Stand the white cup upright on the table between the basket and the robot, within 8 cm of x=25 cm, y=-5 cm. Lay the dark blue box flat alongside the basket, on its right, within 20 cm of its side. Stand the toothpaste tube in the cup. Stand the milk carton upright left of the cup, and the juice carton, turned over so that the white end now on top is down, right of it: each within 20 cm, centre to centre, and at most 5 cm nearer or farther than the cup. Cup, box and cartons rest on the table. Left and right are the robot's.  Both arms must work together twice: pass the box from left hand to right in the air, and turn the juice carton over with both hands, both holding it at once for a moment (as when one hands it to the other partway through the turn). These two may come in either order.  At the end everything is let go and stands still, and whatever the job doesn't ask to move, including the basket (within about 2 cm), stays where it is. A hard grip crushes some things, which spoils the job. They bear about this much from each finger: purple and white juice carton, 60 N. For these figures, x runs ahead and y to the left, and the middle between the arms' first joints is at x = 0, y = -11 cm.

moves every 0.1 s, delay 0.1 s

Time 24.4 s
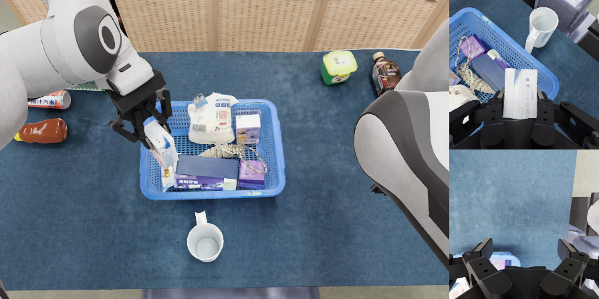C565 R565637303502600497502497400085e567550187 L464656326527590466425498434035e443545239

L490496442502524498490
L490496442502524498490
L490496443502524498490
L491496443503524498490
L491497443503524498490
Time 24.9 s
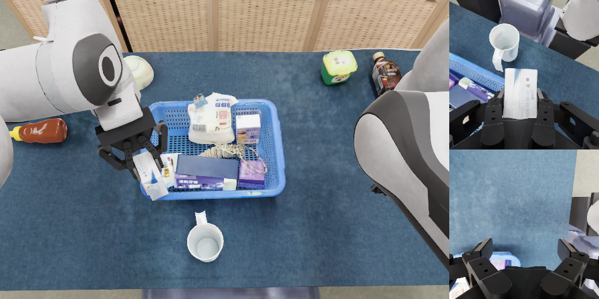C565 R565637303502600497502497400085e567550187 L461655307517589459409498458035e443543227

L491502443503524497490
L491506444502524497490
L492516449502522497490
L493525453502520498490
L495535464503516498490
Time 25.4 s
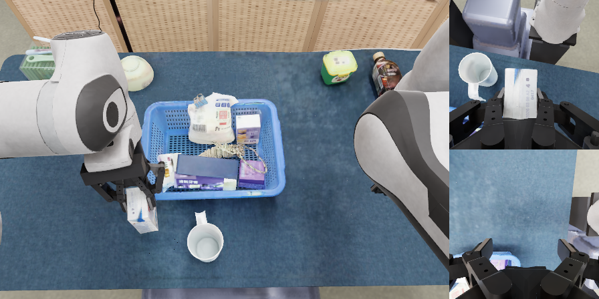C565 R565637303502600497502497400085e567550187 L458657289507589455401500484035e443543213

L496543475504512498490
L497548486504508498490
L498549492503506498490
L499537497502505498490
L501535500501504498490
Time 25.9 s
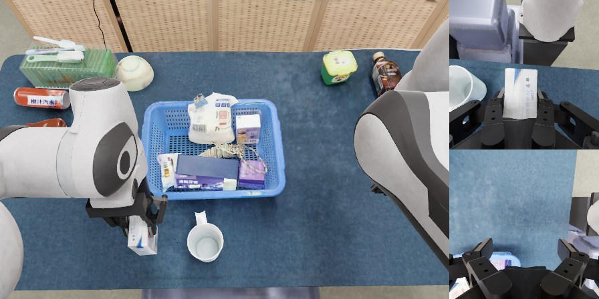C565 R565637303502600497502497400085e567550187 L456672280503590456400500493035e444543213

L501533502502503498490
L502532502502503498490
L502525501501503499490
L502523500501503499490
L502520501502503498490
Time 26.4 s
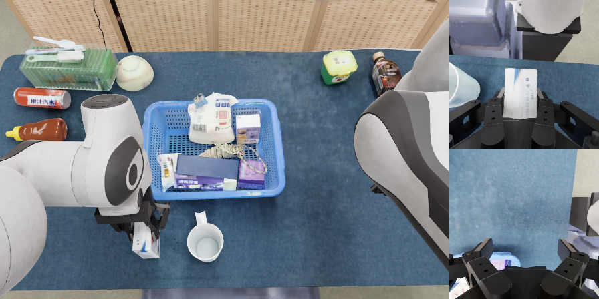C565 R565637303502600497502497400085e567550187 L456681280503589455400500494035e444542222

L502519501502503498490
L501517500502502498490
L501516500502502498490
L501515500502502498490
L501515500502502498490
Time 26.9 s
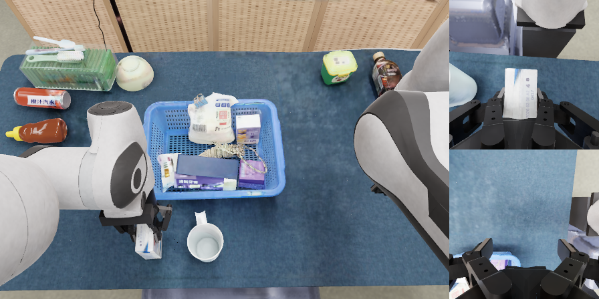C565 R565637303502600497502497400085e567550187 L456686281503589455400500494035e444543227

L502515500502502498490
L502512500502503498490
L502509499502503498490
L502506499502502498490
L501505500502502498490
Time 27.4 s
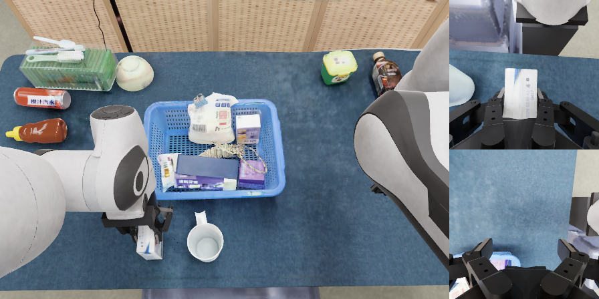C565 R565637303502600497502497400085e567550187 L456689281503589455400500495035e444543231

L501504500502502498490
L501504500502502498490
L501504499
L501503499
L501503499
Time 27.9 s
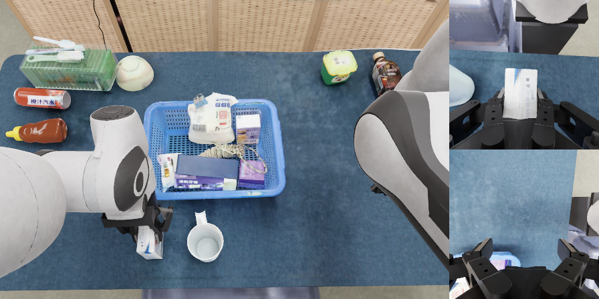C565 R565637303502600497502497400085e567550187 L456690281503590456400501496035e445543231

L501503499
L501503499
L501503499
L501503499
L502503499
L502503499
L502503499
L502503499501500499526
